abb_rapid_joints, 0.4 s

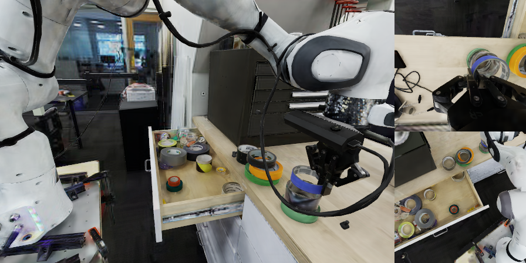R joints -27 36 -5 -87 6 123 -23, 611 -356 105, 1 3 -100, 19 98 3, 6. Camera 181 -546 380, 43 83 -36, 89 -45 2
MoveAbsJ [-26.9,35.9,-4.9,-86.7,5.8,123.1,-23.2], vmax, fine, tool0;
g_MoveTo 5.5;

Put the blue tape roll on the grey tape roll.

MoveAbsJ [-25.2,35.3,-5.8,-89.5,4.1,125.5,-20.6], vmax, fine, tool0;
g_MoveTo 0.4;
